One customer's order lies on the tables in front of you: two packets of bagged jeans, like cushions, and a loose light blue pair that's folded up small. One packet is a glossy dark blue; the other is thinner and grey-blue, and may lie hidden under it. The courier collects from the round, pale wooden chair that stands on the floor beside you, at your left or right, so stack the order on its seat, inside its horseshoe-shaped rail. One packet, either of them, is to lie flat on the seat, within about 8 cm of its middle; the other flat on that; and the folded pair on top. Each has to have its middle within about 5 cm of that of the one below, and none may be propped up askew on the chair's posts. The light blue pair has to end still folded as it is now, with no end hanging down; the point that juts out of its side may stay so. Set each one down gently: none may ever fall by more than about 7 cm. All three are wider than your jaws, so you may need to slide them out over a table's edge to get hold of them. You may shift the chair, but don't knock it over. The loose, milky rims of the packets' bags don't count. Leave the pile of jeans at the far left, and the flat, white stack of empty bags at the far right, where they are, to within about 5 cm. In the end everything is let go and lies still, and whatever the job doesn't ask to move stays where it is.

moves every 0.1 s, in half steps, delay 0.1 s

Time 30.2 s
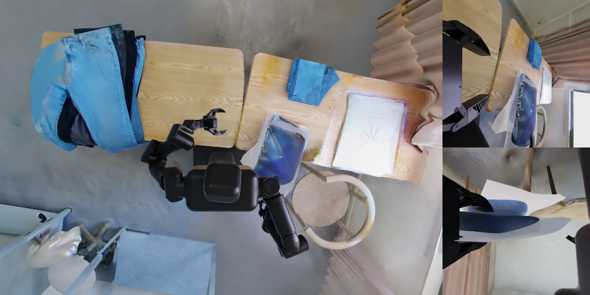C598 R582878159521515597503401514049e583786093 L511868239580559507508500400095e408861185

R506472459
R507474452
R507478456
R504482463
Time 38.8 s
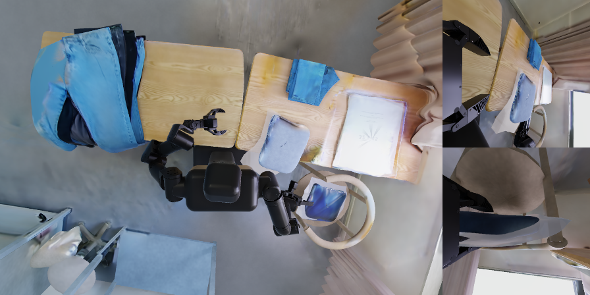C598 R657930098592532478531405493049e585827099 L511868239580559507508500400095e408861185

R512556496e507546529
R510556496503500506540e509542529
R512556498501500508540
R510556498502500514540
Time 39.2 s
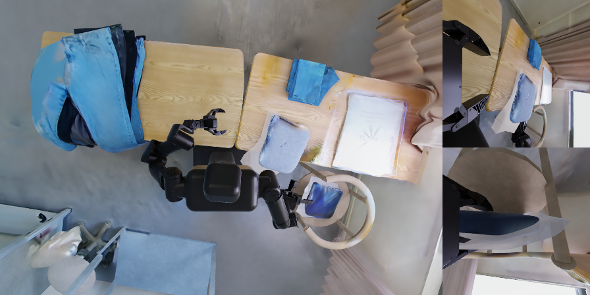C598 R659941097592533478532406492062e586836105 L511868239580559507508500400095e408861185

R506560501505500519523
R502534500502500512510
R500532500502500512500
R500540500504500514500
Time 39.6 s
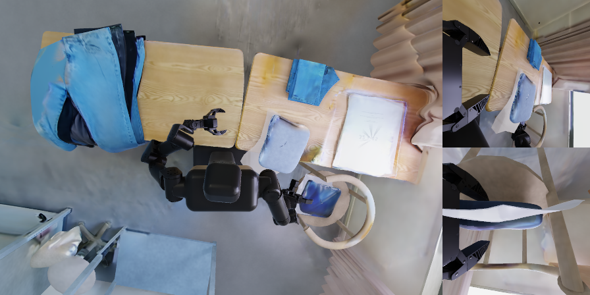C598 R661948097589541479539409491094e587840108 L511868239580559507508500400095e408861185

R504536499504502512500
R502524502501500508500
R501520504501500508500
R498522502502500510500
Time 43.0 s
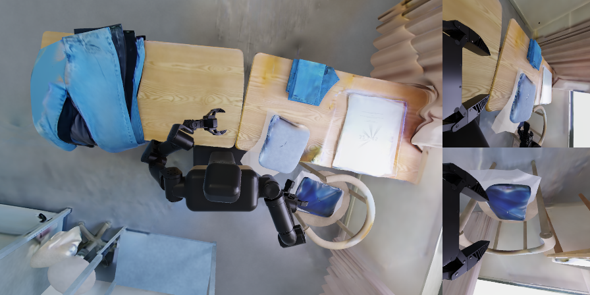C598 R640915105583549476548413487094e587804094 L511868239580559507508500400095e408861185

R488396512499504494500
R487394510499504494500
R488394512499504494500
R487394508499504494500
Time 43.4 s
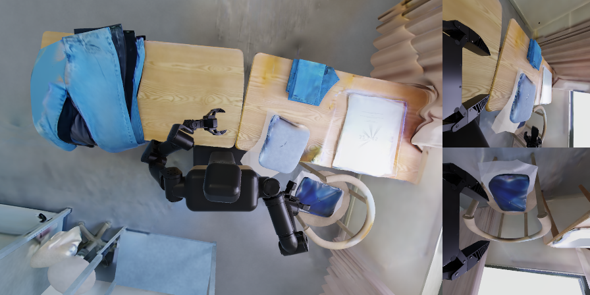C598 R637894107585546472543411486094e584788093 L511868239580559507508500400095e408861185

R493438507
R498480502
hold
hold
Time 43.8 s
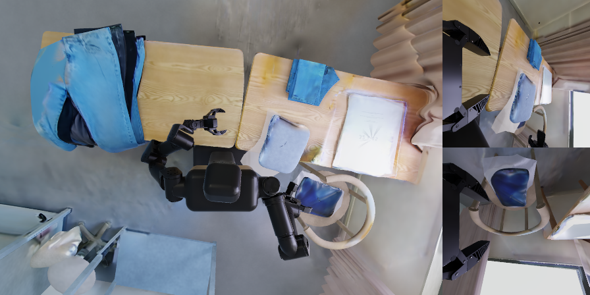C598 R636883107585544471541410486094e582779094 L511868239580559507508500400095e408861185

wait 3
R502500500e500502500
R507500503500496498500e502504500
R511498506497492494500e502508500
R516500510497488492500e504512497
R518502513498482490500e504512499
R519502517498478490500e506512499
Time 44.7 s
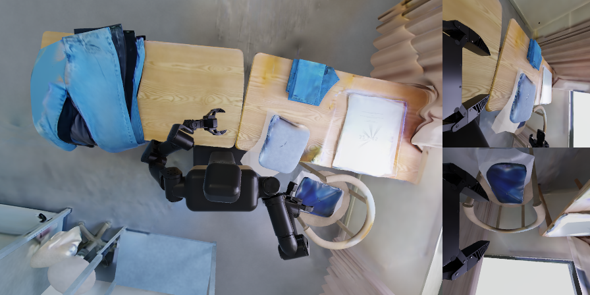C598 R639882110589539478537408490094e582780094 L511868239580559507508500400095e408861185

R518502522496476488500e506514499
R517502530496472488500e506518499
R512504537496468488500e506518499
R505506542496464488500e508520499
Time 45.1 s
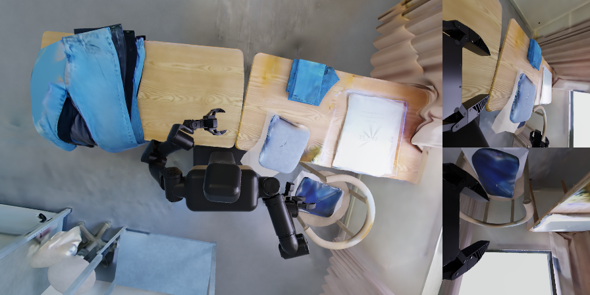C598 R643882115595531493530405497094e583782094 L511868239580559507508500400095e408861185

R497508547498462488500e508522499
R486512551498458490500e508522499
R474514557496456490500e508522499
R464516556497454492500e508522499
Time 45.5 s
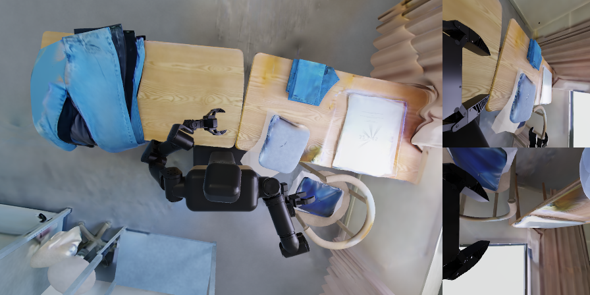C598 R642882128595520526519402507094e585787093 L511868239580559507508500400095e408861185

R453518560499452494500e508522501
R440522556497452496500e508522501
R430526556498452498500e508522501
R421526549498452500500e506522501
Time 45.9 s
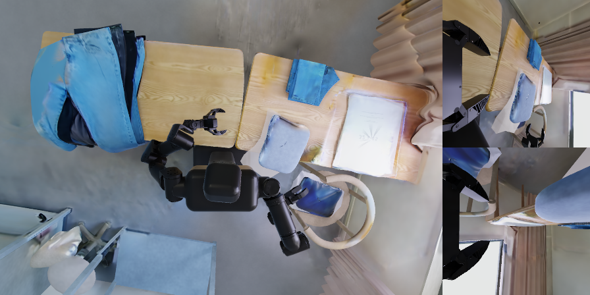C598 R631885142580516558510401513094e586791093 L511868239580559507508500400095e408861185

R413526542500452502500e506520501
R408526535498454502500e507520503
R407524527498456502500e509518503
R408522519499460504500e507516503
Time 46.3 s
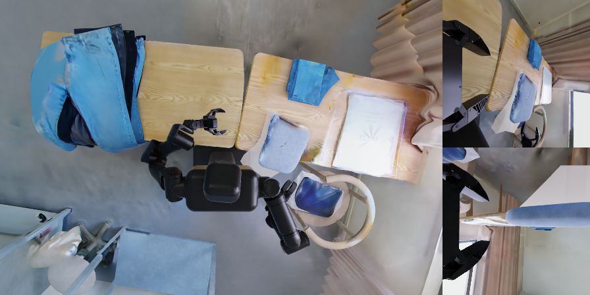C598 R615888151558515580505401515094e588794094 L511868239580559507508500400095e408861185

R415518511499464506500e504514501
R422516506501466506500e504512501
R431514501499472504500e504512501
R443512499498478502500e504510501
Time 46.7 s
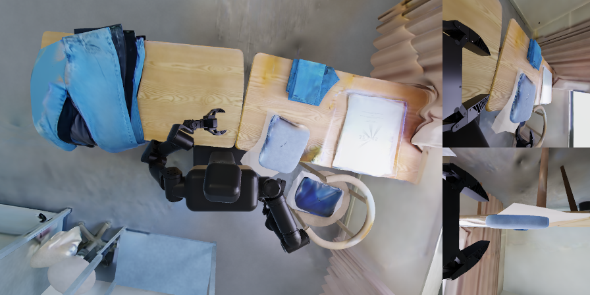C598 R595892154530517594504401516094e589797094 L511868239580559507508500400095e408861185

R459508496498484502500e504508501
R477506497500490502500e502506502
R489504498e500504500
R496504499
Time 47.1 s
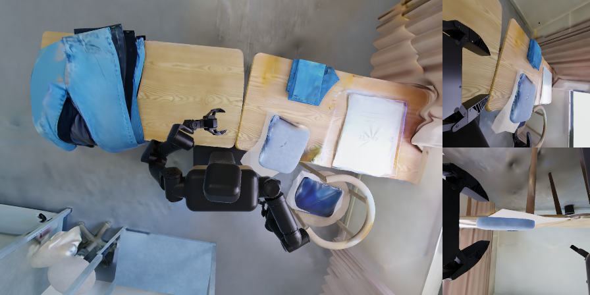C598 R588893154521517596503401517094e589798094 L511868239580559507508500400095e408861185

hold
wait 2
R501500522
R505500546
R507498558
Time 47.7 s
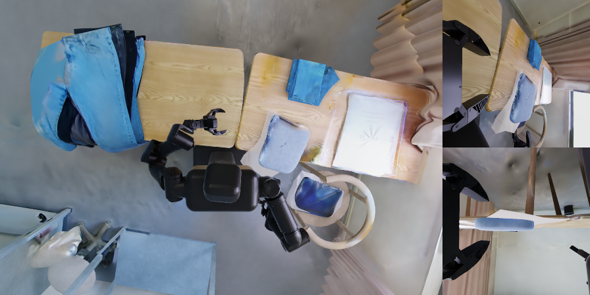C598 R588894156520518596504402517094e590799095 L511868239580559507508500400095e408861185

R509498557504500499500
R509498559
R509498559504500499500
R508496553504500499460
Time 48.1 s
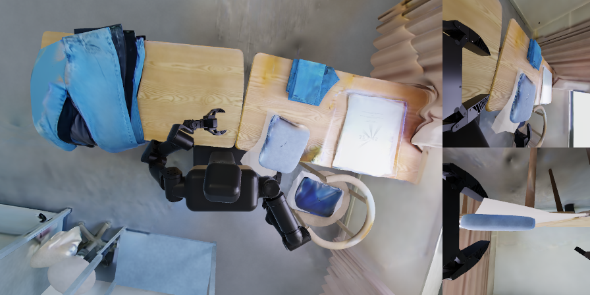C598 R589894168520516597504401516094e591801095 L511868239580559507508500400095e408861185

R507498545504500499460
R504498526502500500460
R504498510500500498460
R502500502500500498460
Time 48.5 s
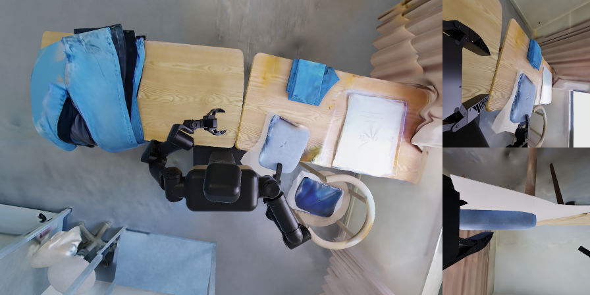C598 R590893175520515597504401514053e592803096 L511868239580559507508500400095e408861185

R502498502502500500460
R500498502502500500462
R500498502500500500463
R500496502500498500464
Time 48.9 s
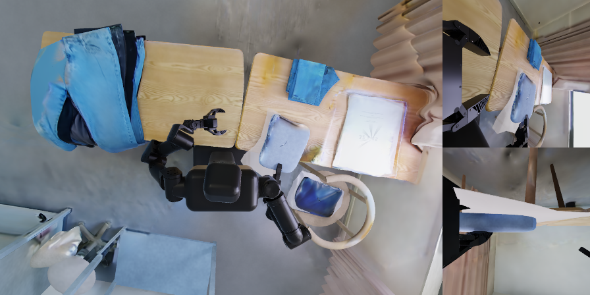C598 R590893175520515597503401514037e592803096 L511868239580559507508500400095e408861185

R500494502500500500464
R501474496e493474495
R501456492
R505444457
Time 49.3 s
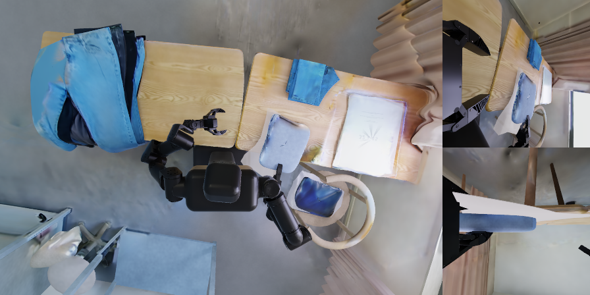C598 R590891175520515597503401514036e592801096 L511868239580559507508500400095e408861185

R509432428
R510432411
R510432411
R508462448
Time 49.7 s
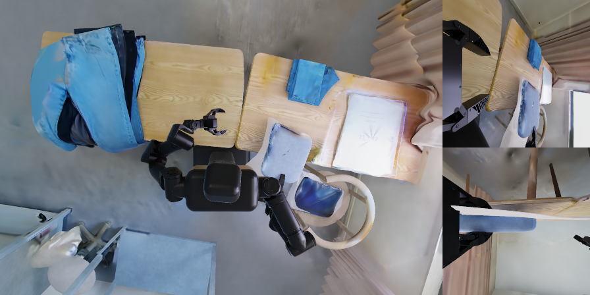C598 R592879162520515597504401514037e592786097 L511868239580559507508500400095e408861185

R504490485e489486498
R502496502e489498496
R502496502
hold
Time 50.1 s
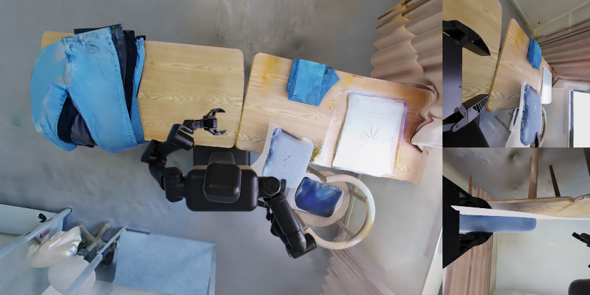C598 R593874155520516597504401515037e590780097 L511868239580559507508500400095e408861185

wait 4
R509494480498510500490
R520492458496522501490
R524494448494526501490
R522496450494526503490e456480489
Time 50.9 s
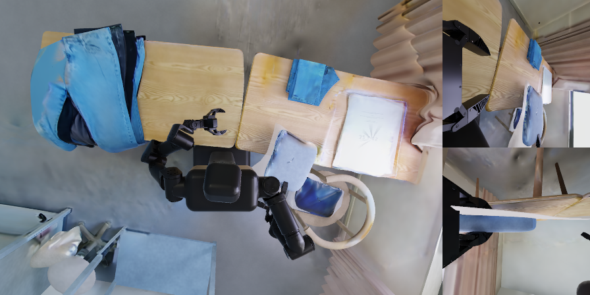C598 R596873151530516594505401515037e587778096 L511868239580559507508500400095e408861185

R527496453494530503490e451482487
R531498455494532501490
R532498461498534500490
R533498464500536500490
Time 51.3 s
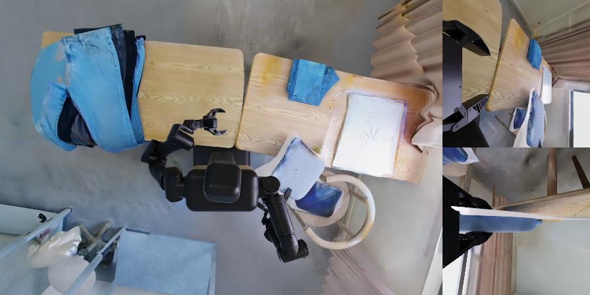C598 R602872141550519584510402517036e578775094 L511868239580559507508500400095e408861185

R533500464498536500490
R533500466498536500490e486496498
R533498464500538500490e492498499
R531498467500536500490
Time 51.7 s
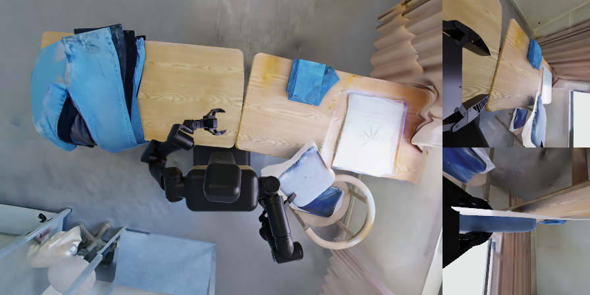C598 R609871134569520570513402514036e573774093 L511868239580559507508500400095e408861185

R533498466500536500490
R535498466500536500490
R535496466500536500490e504500501
R535498466500536500490e514502502
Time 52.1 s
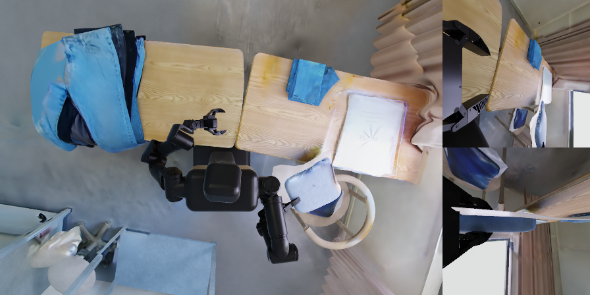C598 R616871127585520548517402510036e568774092 L511868239580559507508500400095e408861185

R532500473500534500490
R534498470500536500490
R535496468500536500490e502506498
R535494468500536498490e514508498
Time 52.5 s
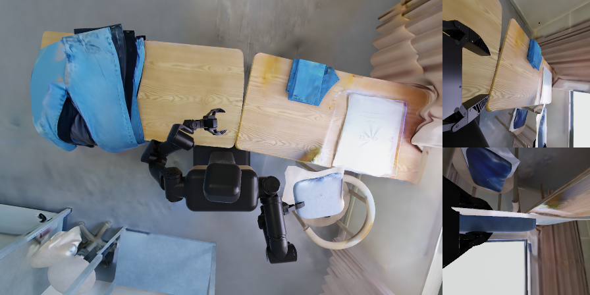C598 R624871118596520519520402504036e566774092 L511868239580559507508500400095e408861185

R533496479500530498490
R529496481502526498490
R524496482500522500490e510510498
R515496490500512500490e527502502
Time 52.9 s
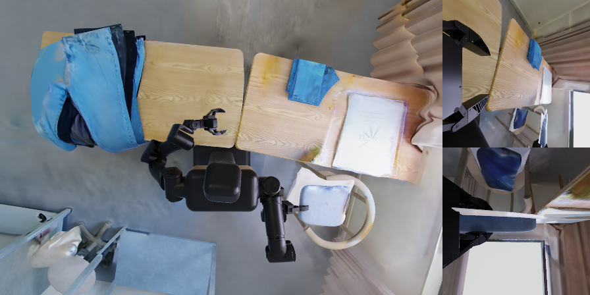C598 R630870112598520496520402500036e566777091 L511868239580559507508500400095e408861185

R514496498500506498490
R512498488500510498490
R512498488500512498490
R513498490500510500490e514506500
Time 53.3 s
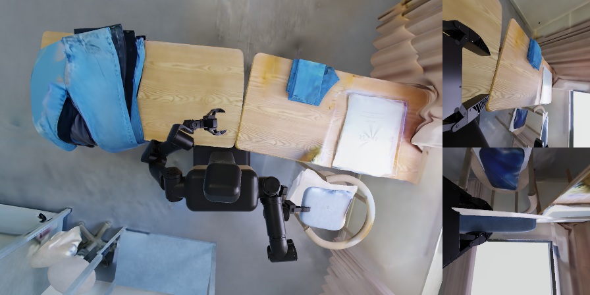C598 R632870110597520489520402498036e568778091 L511868239580559507508500400095e408861185

R513498492500510500490e521502503
R515496492498508498490
R511498492498506498490
R507498495
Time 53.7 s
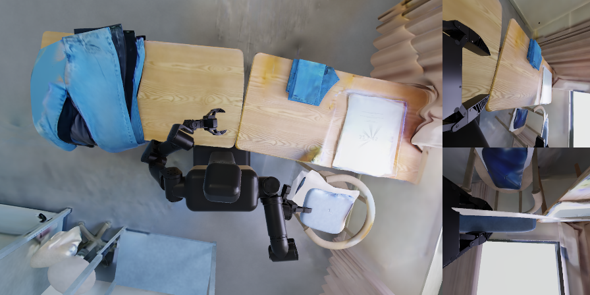C598 R634870108596520481520402497036e570779091 L511868239580559507508500400095e408861185

R504498497
hold
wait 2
R513518492500502502490
R522538484501500506490
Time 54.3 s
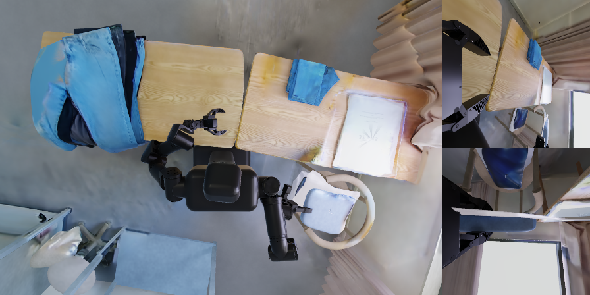C598 R635871108596520480520402497036e570780091 L511868239580559507508500400095e408861185

R526546484501500508490
R526544484501500506490
R526546484501500506490e537524504
R525546482501500506490e541522506
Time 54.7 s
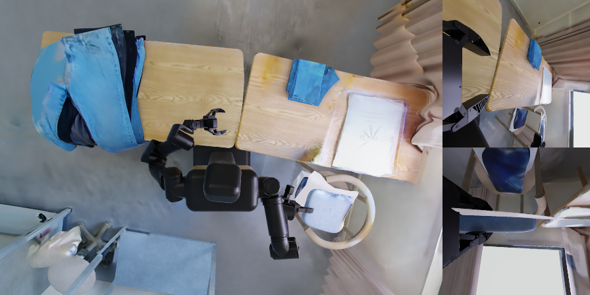C598 R640880105595525480525403495036e573785090 L511868239580559507508500400095e408861185

R524546484501498506490
R522548482501500506490
R522548482499500506490
R522548484
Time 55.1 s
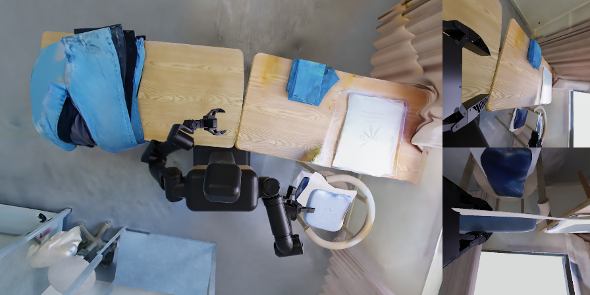C598 R645889102594529481528404494036e579790091 L511868239580559507508500400095e408861185

R520548487501500504490
R518550487e528534508
R518550487501500504490e530536509
R518552487
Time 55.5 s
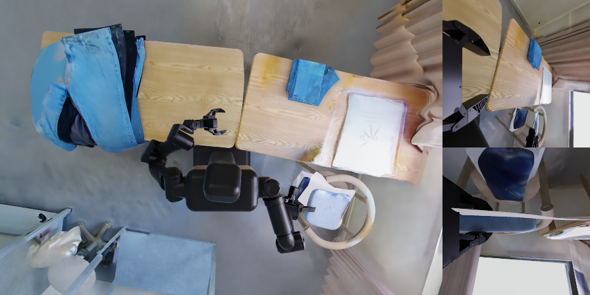C598 R649898100593531481530405494036e583796092 L511868239580559507508500400095e408861185

R516552487
R517552491
R517552493
R515554494
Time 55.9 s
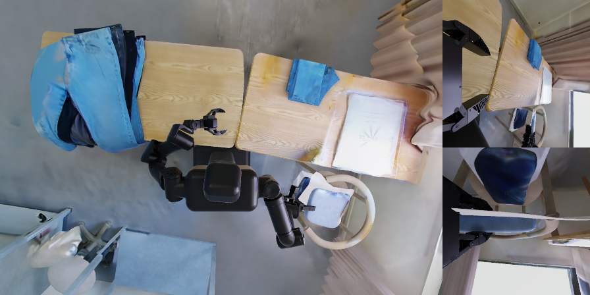C598 R653909097593532481531405494036e585807093 L511868239580559507508500400095e408861185

R515554492e515544516
R515554492e517544518
R515552492
R515554492
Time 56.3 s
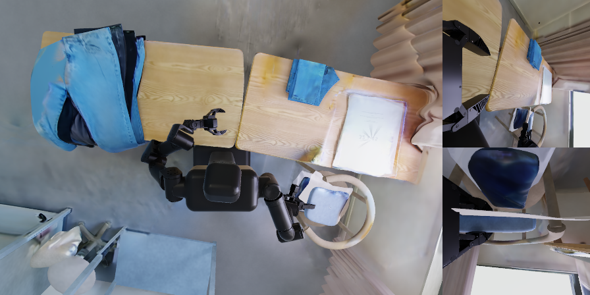C598 R656920096593532481531405493036e587817096 L511868239580559507508500400095e408861185

R515552494
R515552494
R513554494502500510540
R511556494503500520540
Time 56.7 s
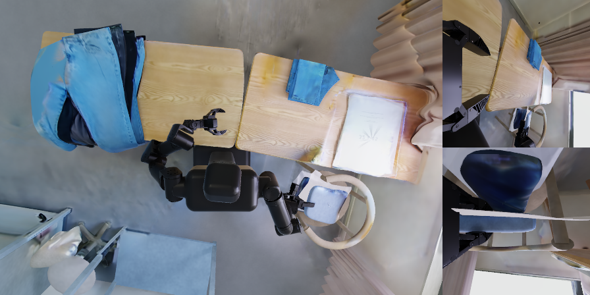C598 R660931095592534481533406493038e587826100 L511868239580559507508500400095e408861185

R509550494501498520540
R503544495503500518536
R501538494502500516523
R499522496501500508513
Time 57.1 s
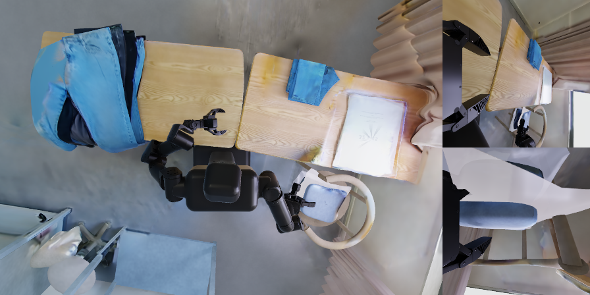C598 R662940095588545482544411491085e590829102 L511868239580559507508500400095e408861185

R497518496499500508505
R498522498502500510500
R500520498502500510500
R499518496501500508500
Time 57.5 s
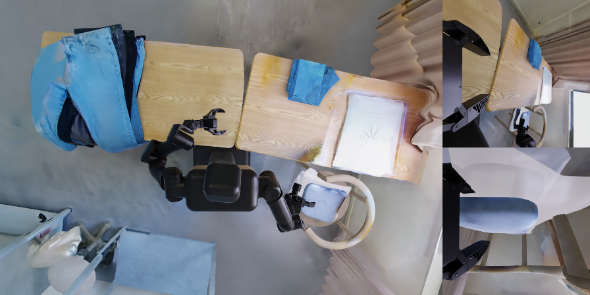C598 R662943094585549483548413490095e590830103 L511868239580559507508500400095e408861185

R500518498501500508500
R500518498499500508500
R500518498499500506500
R498514498
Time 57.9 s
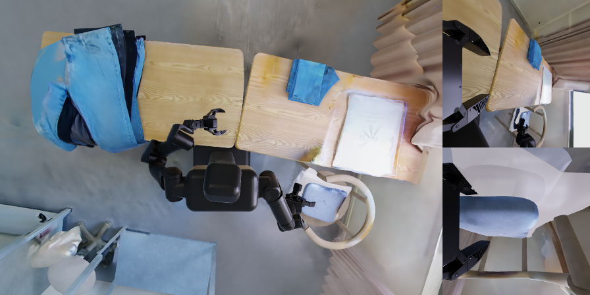C598 R663946094583553483552415490095e591831104 L511868239580559507508500400095e408861185

R496508499
R496506499
R496506499
R495504497
R495504497
R498504498
